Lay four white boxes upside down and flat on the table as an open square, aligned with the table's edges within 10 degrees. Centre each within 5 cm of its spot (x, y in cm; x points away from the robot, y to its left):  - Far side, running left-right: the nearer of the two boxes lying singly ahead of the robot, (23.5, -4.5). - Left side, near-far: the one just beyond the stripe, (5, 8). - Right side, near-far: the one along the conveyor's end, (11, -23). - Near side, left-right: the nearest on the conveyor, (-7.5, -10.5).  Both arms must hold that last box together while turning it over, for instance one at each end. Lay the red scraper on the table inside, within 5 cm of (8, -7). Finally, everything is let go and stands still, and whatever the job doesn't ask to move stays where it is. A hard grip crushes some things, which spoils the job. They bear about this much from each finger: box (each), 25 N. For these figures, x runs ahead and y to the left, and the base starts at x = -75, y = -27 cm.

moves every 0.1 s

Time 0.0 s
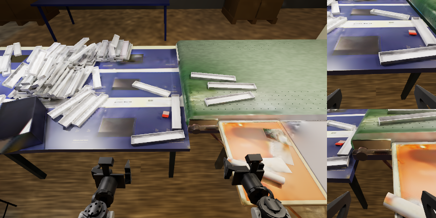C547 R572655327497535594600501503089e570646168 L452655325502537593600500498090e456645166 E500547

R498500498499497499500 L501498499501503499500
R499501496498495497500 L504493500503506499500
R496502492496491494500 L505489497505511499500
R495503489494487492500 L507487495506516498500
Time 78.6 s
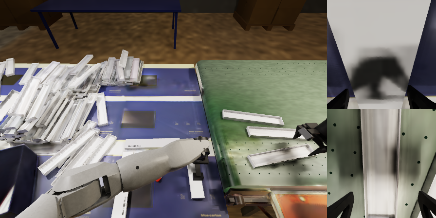C547 R653656339477597496481500598081e668584234 L541694342501598521400501501071e444624282 E500547

hold
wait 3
R503503499499500499500 L500495498
R507505499 L500490498
R509512498500499499500 L499480496501500499500
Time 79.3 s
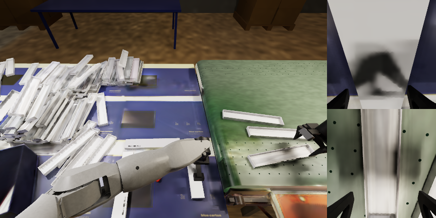C547 R654656338477597496482500598081e668584234 L542692341501598522400501501071e443624282 E500547

R510517497 L499472495502501497500
R503519496 L495470497507502493500
R499519497 L490472499511502490500
R496518497 L487476499513503489500
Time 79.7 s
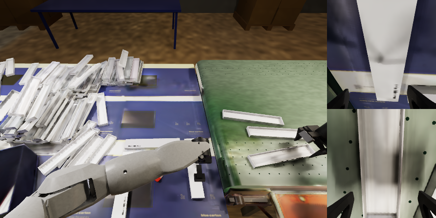C547 R656661339478598497481499598081e668585234 L542679339513594533401512506071e435623281 E500547

R496516496 L486478499513503490500
R498510497499499500495 L489485497509502493500
R499506498499499500495 L492491497505501495500
R500503498499500500492 L495496499502501497500
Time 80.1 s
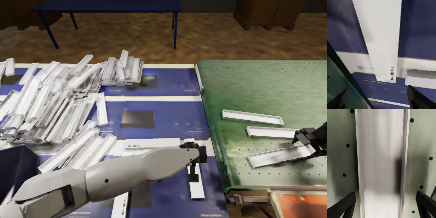C547 R655664338478597496481499598076e667587234 L538674339522587543403520510071e425621277 E500547

R500502499500500500492 L497499500
R500502499500500500492
R500502498499500500492
R500502498499500500492
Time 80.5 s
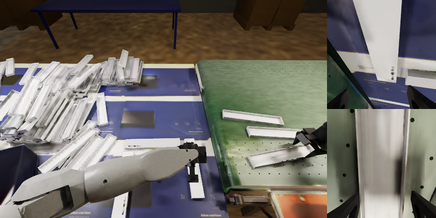C547 R656664338478597496481499598062e667587234 L538673339524587543403521510071e424621277 E500547

R500502499500500500492
R500501499500500500492
R500501499500500500492
R500500500500500500492
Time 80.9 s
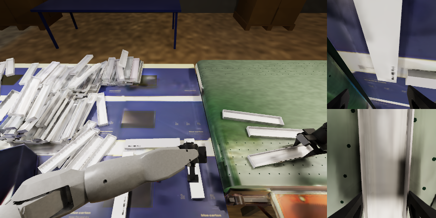C547 R656665338478597496481500598054e667587234 L538673339524587543403521510071e424621277 E500547

R500500500500500500495
R500500500500500500495
R500494500500500500506 L499497499502500498510
R500489500 L498493499504501496510
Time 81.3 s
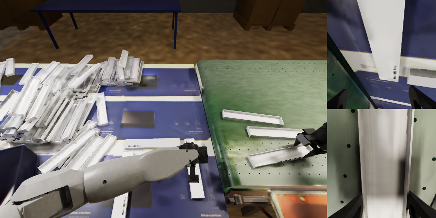C547 R655664338478597496481500598054e667587234 L539672339526586544404524512078e422621276 E500547

R498480500 L494487498509502493506
R494471501 L490484498512502490500
R487467502 L486481497513503489500
R481470501500501500500 L485482496513503489500
